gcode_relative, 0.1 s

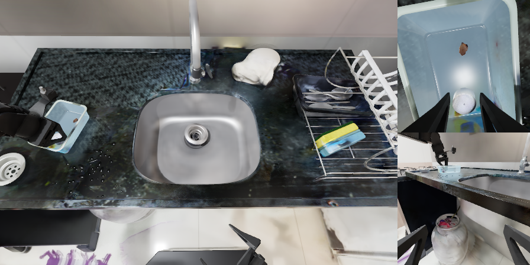R 226 -1 -8, 71 70 1, 70 -71 0, 99. L 505 447 27, 23 -11 -97, -42 -91 0, 39. Camera 235 54 553, 46 -2 -89, -1 -100 1

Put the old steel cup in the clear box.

T1 G91 G1 X0.0 Y0.0 Z0.0 A0.0 B0.0 C0.0 S100.0
T2 G91 G1 X0.5 Y-0.2 Z6.3 A0.0 B0.0 C0.0 S40.1
